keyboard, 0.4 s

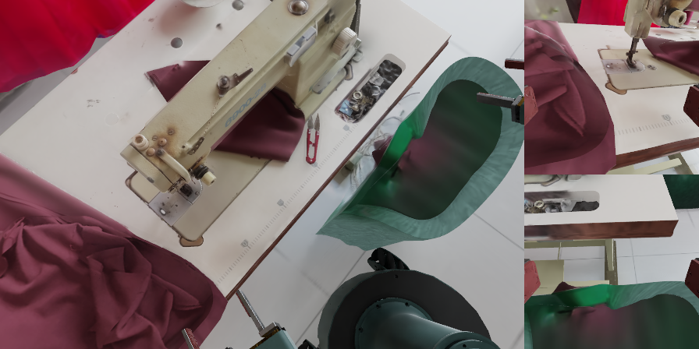R 428 604 345, -59 63 51, 67 3 74, 86. L -67 587 -55, -52 27 81, 82 -11 57, 86. Camera 687, 0 96 27, 100 0 0

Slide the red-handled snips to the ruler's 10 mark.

L> d70 f25 w154 k6 e17 l6
